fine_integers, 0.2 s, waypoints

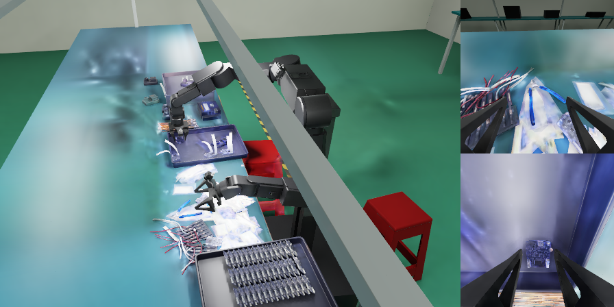R 530 -341 21, -1 1 -100, 99 12 -1, 52. L 450 228 81, 93 -1 -36, -1 -100 0, 100. Camera 436 1321 1048, -9 -82 -56, -99 11 0
53026,-34091,2143,-20722,-23486,-9,5232,44999,22770,8091,25871,-59,17753,9957

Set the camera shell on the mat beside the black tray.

53011,-34106,2142,-20717,-23488,-9,5516,44999,22769,8079,25871,-56,17745,9940
